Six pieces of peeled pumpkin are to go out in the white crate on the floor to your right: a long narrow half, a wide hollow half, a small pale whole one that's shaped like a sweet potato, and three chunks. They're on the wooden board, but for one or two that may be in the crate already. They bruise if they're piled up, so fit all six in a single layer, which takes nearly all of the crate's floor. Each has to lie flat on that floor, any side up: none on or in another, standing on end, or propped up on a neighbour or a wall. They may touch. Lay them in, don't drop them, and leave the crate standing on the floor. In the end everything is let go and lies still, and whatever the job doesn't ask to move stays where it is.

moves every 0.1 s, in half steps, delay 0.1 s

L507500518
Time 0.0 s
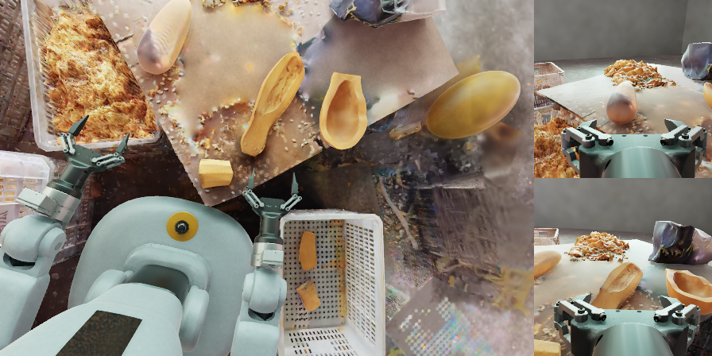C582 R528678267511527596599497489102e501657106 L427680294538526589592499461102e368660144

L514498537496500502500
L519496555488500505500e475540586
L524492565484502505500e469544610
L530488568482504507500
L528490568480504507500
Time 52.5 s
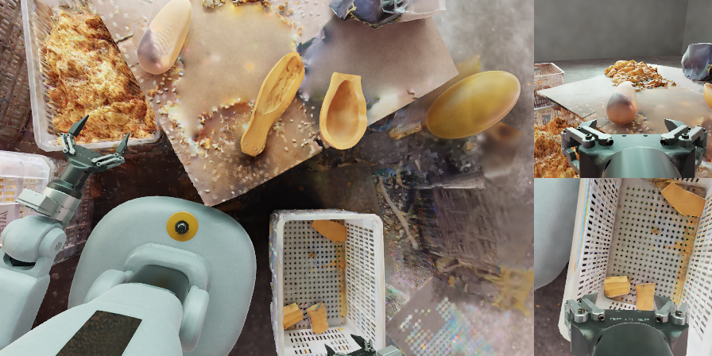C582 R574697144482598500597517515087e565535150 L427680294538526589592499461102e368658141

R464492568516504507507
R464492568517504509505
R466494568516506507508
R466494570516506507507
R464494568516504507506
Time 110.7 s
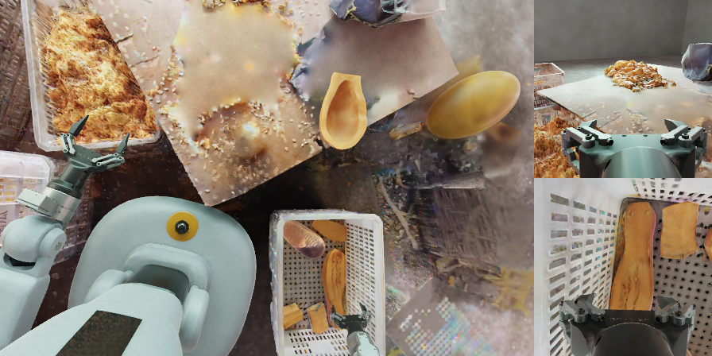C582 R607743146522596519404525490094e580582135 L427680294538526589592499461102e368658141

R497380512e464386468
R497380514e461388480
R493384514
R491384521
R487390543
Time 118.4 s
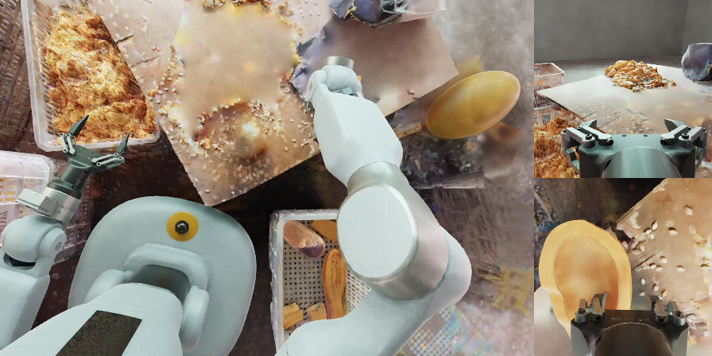C582 R571700310529595515406526520059e545568233 L427680294538526589592499461102e368658141

R506510500500500498460
R504504500500500498460
R502500500500500500460
R504500500500500500471
R502500500502500500480
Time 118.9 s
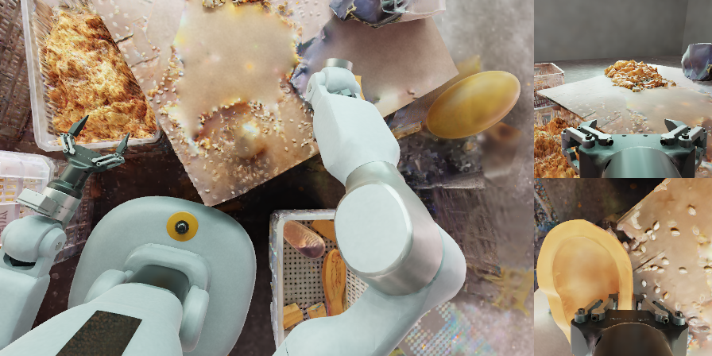C582 R572702310529594514406526520022e545569233 L427680294538526589592499461102e368658141

R502500500502500500480
R502500500500500500480
hold
hold
hold
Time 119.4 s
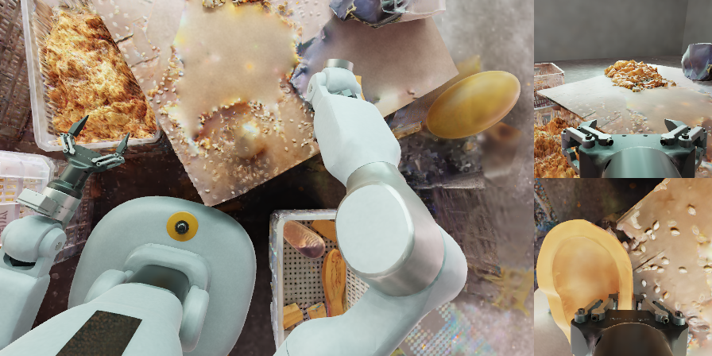C582 R572702310529595515406526520022e545568233 L427680294538526589592499461102e368658141

hold
R502482500
R502466500
R503442486
R507422482
R510436459
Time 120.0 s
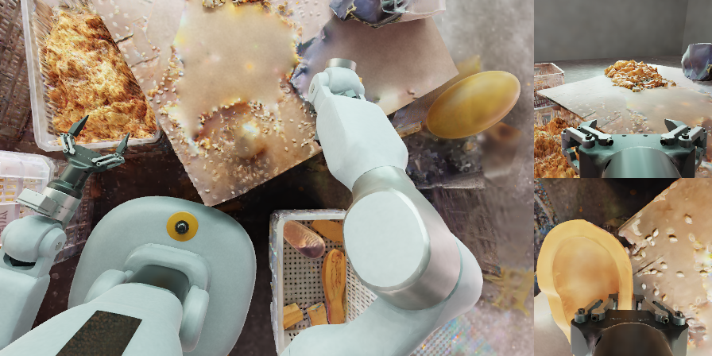C582 R571695306529595513405526520022e547563230 L427680294538526589592499461102e368658141

R509458443
R508474437
R508480437e506450466
R508482437e504452466
R508484431
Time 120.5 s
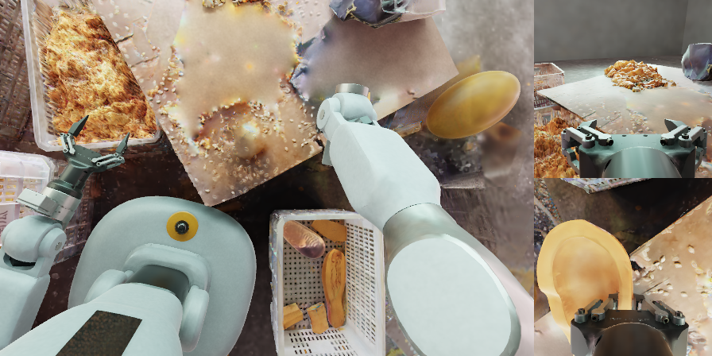C582 R573690290529595514405526520022e551551220 L427680294538526589592499461102e368658141

R508488431
R508490431
R508490431
R506492432
R506492432
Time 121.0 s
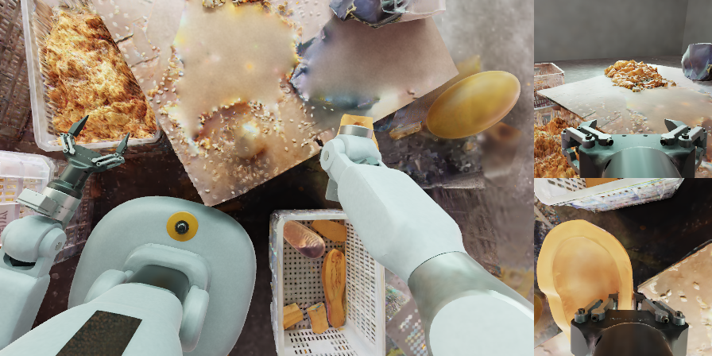C582 R575690272529595514405526520022e556544210 L427680294538526589592499461102e368658141

R506492434
R508492431
R508492431
R506492432
R506492432
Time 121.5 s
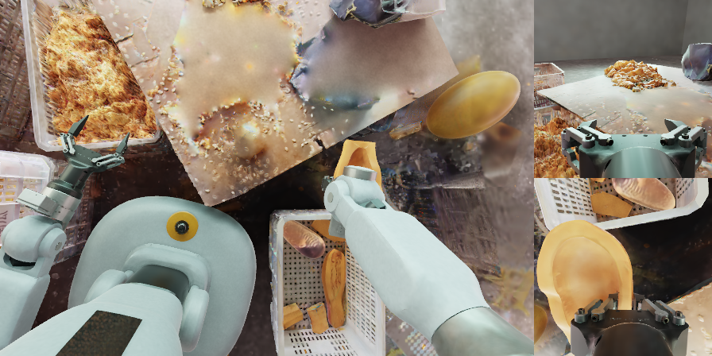C582 R576690253529595514405526520022e561540198 L427680294538526589592499461102e368658141

R508494431e522490441
R508494431e520492441
R506494432
R506494432
R506494434
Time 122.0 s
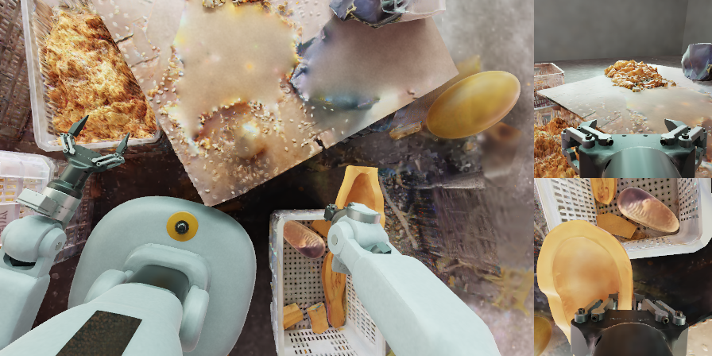C582 R578690235529595514406526520022e564538186 L427680294538526589592499461102e368658141

R504496432502506500490
R506496432502512500490
R506496440500514498490
R505494456500524498490
R504494464500536498490e510506473
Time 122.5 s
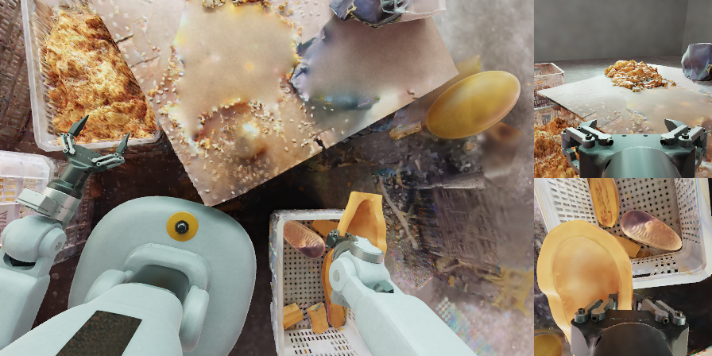C582 R579691218531595510409526531022e566536177 L427680294538526589592499461102e368658141

R504496470500538498490e513510475
R503496478502538500490
R503494482502538500490
R505494480502538498490
R507496482502538498490
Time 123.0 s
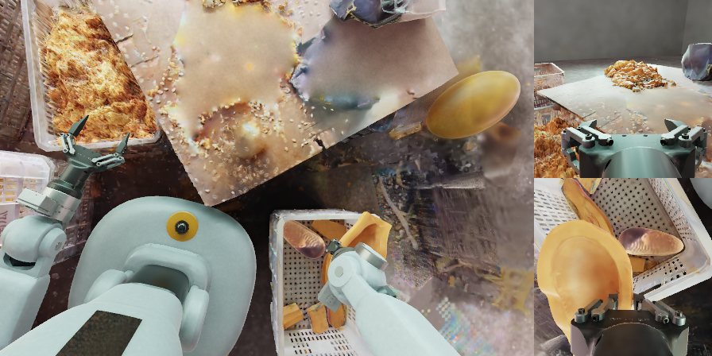C582 R579691209532595497426527561022e568538173 L427680294538526589592499461102e368658141

R507496480502538498490
R507496478500538498490
R507496480500538498490
R507496480500540498490
R509496479502540498490
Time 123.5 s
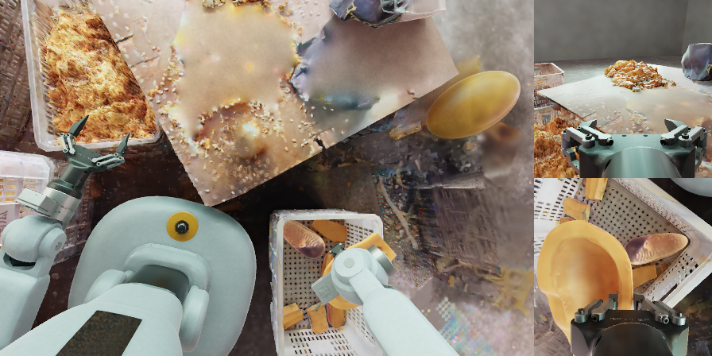C582 R579691201530594485452529583022e570541169 L427680294538526589592499461102e368658141

R509496477502538500490
R507498476500538500490
R508498473500540498490
R509498475500540498490
R506498474500540500490
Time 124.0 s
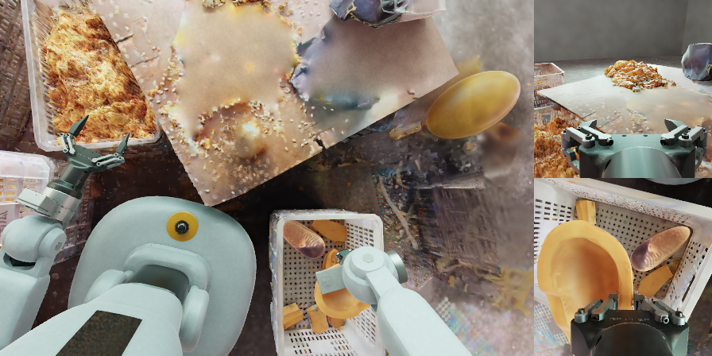C582 R580691193523594475484529594022e573544164 L427680294538526589592499461102e368658141

R506500474500540500490e510516467
R506500474500540500490e510516467
R506500474500540500490
R506500474500540500490
R506500474500540500490
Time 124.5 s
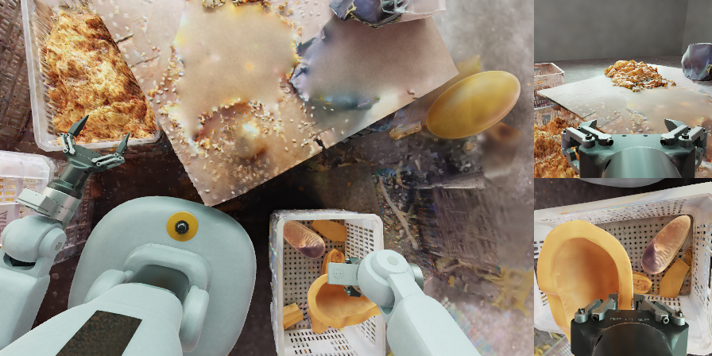C582 R580692186511594468519529594022e574547158 L427680294538526589592499461102e368658141

R506500474500540500490
R506502472500540500490
R506502472500540500490
R504504474500540500490
R507504476500540500490
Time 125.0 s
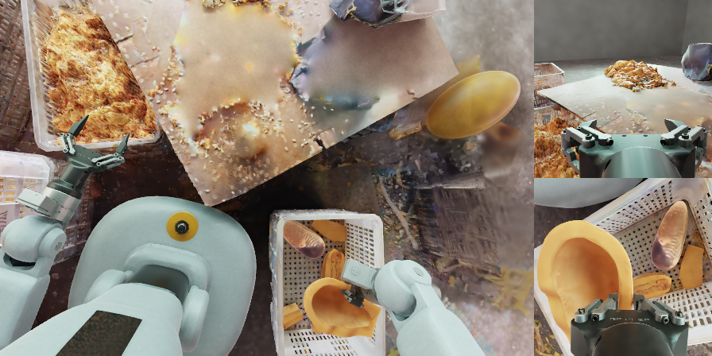C582 R580693178499594466550530581022e575549152 L427680294538526589592499461102e368658141

R504506474500540500490
R506508474500540500490
R504508474500540500490
R506512474500540500490
R505514476500536500490
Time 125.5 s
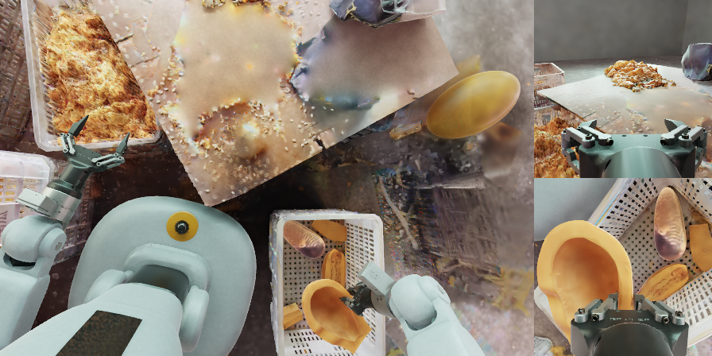C582 R580696171486594468575531558022e575550148 L427680294538526589592499461102e368658141

R505510482500524500490
R503510490502514500490e501496510
R502512496502510500490e501498514
R501512490498508500490
R502512492498506500490
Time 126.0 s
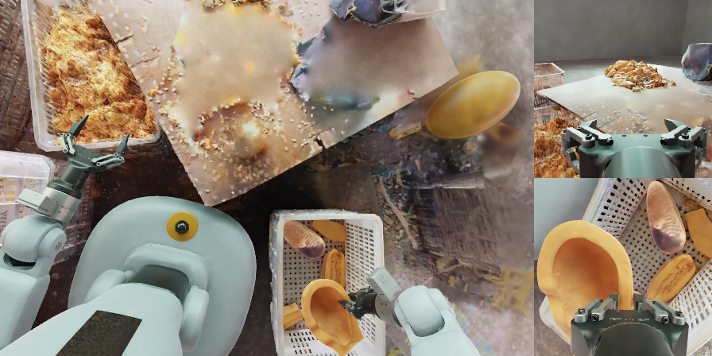C582 R581700168482594471583531547022e575551148 L427680294538526589592499461102e368658141

R500512494500506500490
R498512494500508500490
R498510494500506502490e503500512
Re501496514
hold
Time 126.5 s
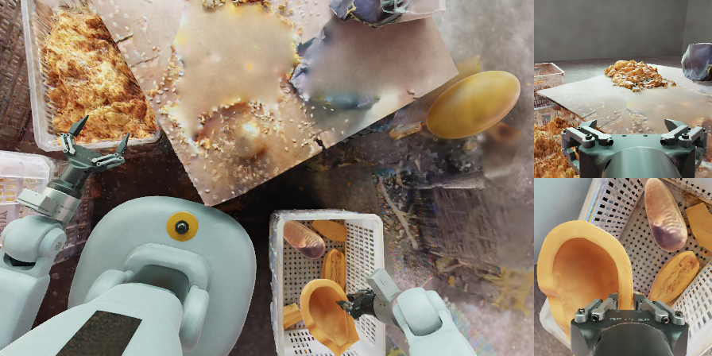C582 R581703166480594471585531543022e576553148 L427680294538526589592499461102e368658141

R502496502
R500496504
R500496504
R498498504
hold
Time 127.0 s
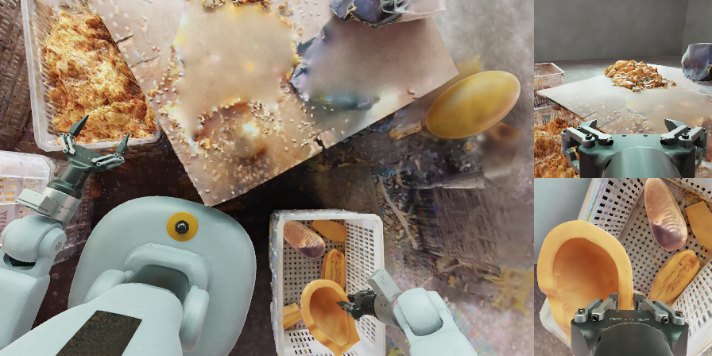C582 R581702166480594471585531543022e576553149 L427680294538526589592499461102e368658141

hold
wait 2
R498520500
R498542500
R496562496
R496570496
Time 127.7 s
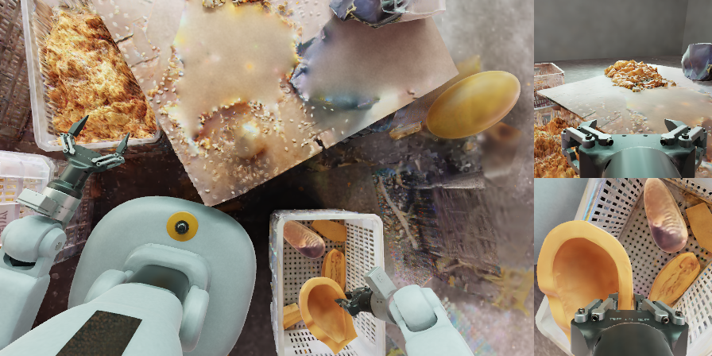C582 R581709166480594471585531543022e579559148 L427680294538526589592499461102e368658141

R496574496
R496574498e520572493
R498574498500500502490e515574489
R498574494
R496574492
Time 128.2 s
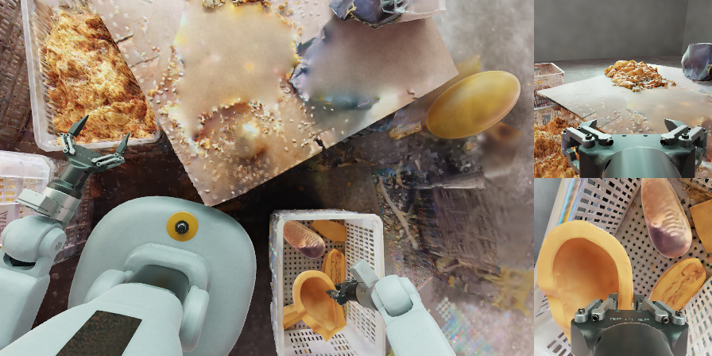C582 R580727166480594471584532544022e583578144 L427680294538526589592499461102e368658141

R492574496500500502490
R494570500
R494566502
R494566506
R496570508504502502490
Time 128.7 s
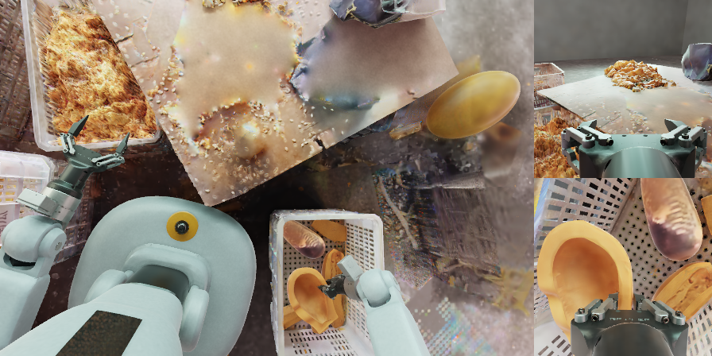C582 R579744164480593470583533545022e580601135 L427680294538526589592499461102e368658141

R496572506
R496572502
R496574504
R498572504
R498544504
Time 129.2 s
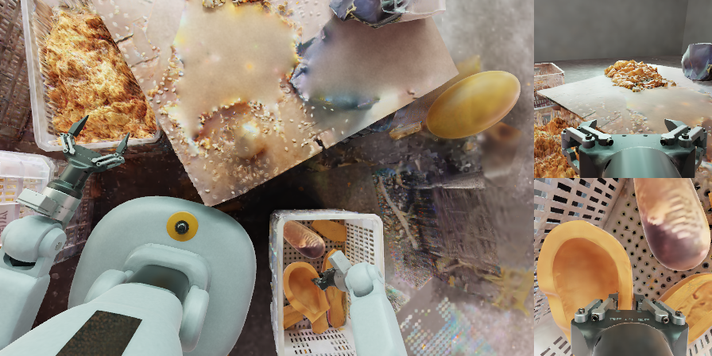C582 R578763165479594472583533545022e575620133 L427680294538526589592499461102e368658141

R498536504
R502540504
R500542500
R498524500
R500520502
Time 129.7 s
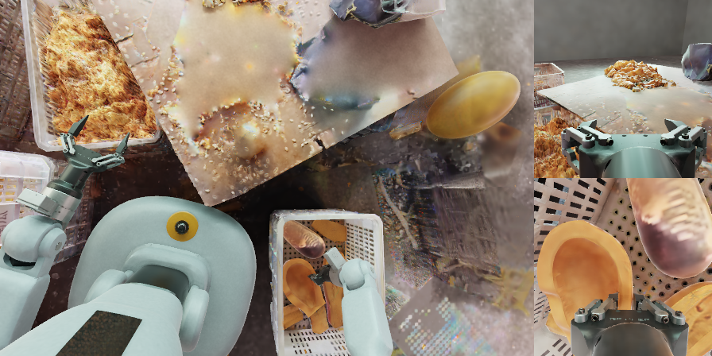C582 R578771165479594472583533545022e572629135 L427680294538526589592499461102e368658141

R500522502
R498522500
R498518500
R498514500
R498514500
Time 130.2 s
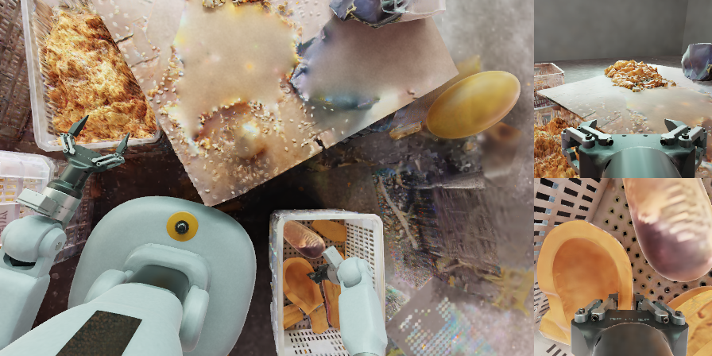C582 R578775165479594472583532545022e570633136 L427680294538526589592499461102e368658141

R500516500
R500516500
R498510502
R498504502
hold
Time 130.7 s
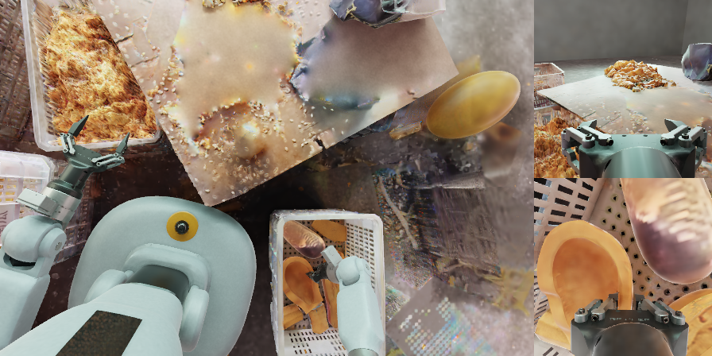C582 R579777165478593472583533545022e569635137 L427680294538526589592499461102e368658141

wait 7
R500502498500498500522
R500502498500498500522
R500500498498500500518
R502498500500500500506
hold
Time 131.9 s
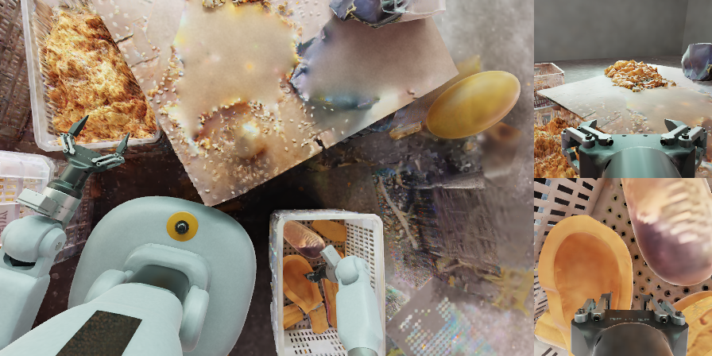C582 R578778165479593472583533545041e569635137 L427680294538526589592499461102e368658141

hold
hold
R506480504
R510462507
R516436507
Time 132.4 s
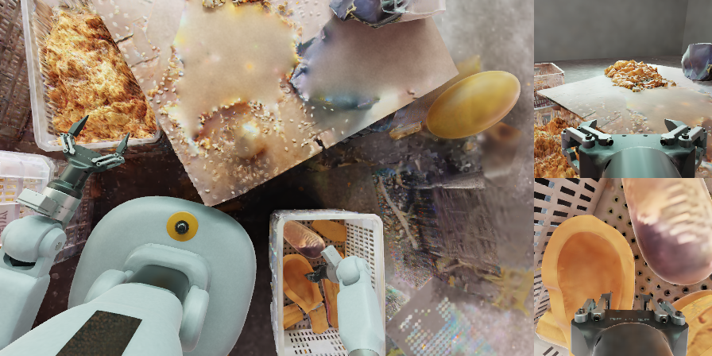C582 R580774166479594472583533545041e571631136 L427680294538526589592499461102e368658141

R512418505
R508400502
R500388500
R498386496
R500386494
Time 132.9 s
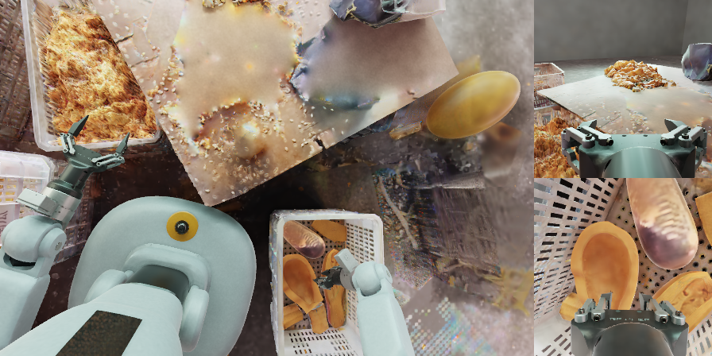C582 R581749168478594473583532545041e578608135 L427680294538526589592499461102e368658141

R498396492
R500406492
R497410490496498498511
R501408488496498498511
R503400484502496492534
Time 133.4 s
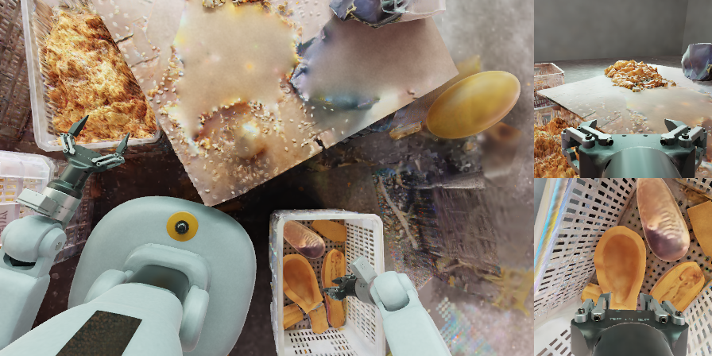C582 R581724168478594472584532544050e581574145 L427680294538526589592499461102e368658141

R509394483507498484528e460342561
R514402463509498479540e446354539
R521416447511498475528
R513448451505500484519
R504476470502502494507
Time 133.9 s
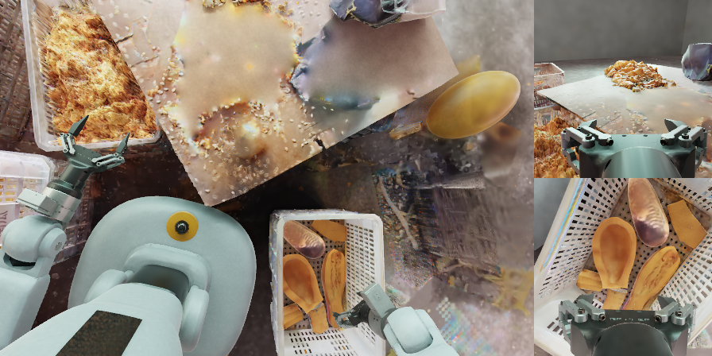C582 R586703160495598480587514548100e573545155 L427680294538526589592499461102e368658141

R503492486
R507492488502500498500
R507492488502500496500
R507492488
R503494490502500498500
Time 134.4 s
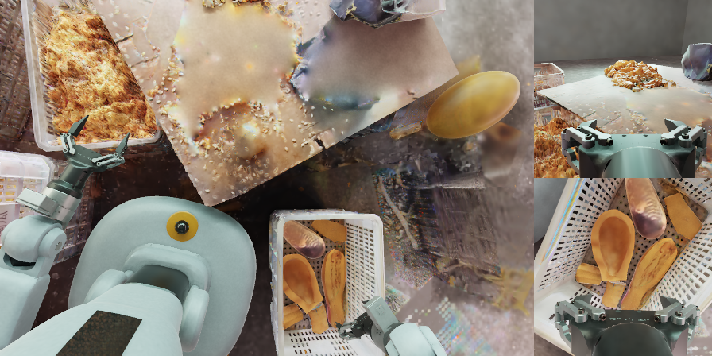C582 R587702157497598481587511547101e570541154 L427680294538526589592499461102e368658141

R504496494
R500498496
hold
hold
hold
